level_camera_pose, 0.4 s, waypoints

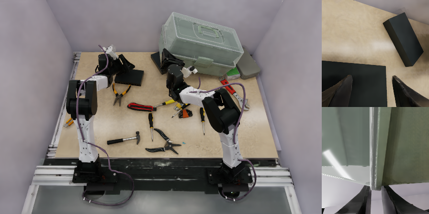R 29 726 700, 2 -2 100, -31 95 2, 14. L -180 891 745, 43 40 81, 80 -59 -13, 62. Camera 975, 1 88 48, 100 -1 0
R507682425502498600469595502014 L455723436543540581580441487062

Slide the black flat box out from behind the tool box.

R506681425498498600470595502000 L455723436543539581579441486062
